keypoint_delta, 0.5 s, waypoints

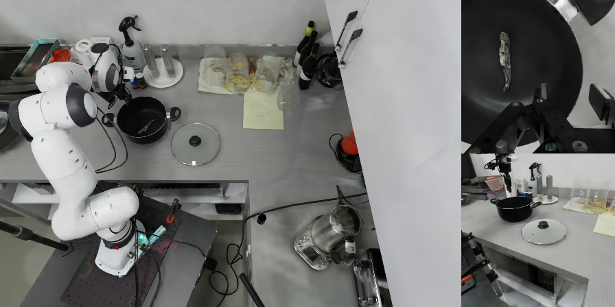R -503 1169 881, -4 100 2, -79 -4 61, 48. Camera 1332, 0 89 45, 100 0 0

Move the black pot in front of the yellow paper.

R474547525505496497514502493
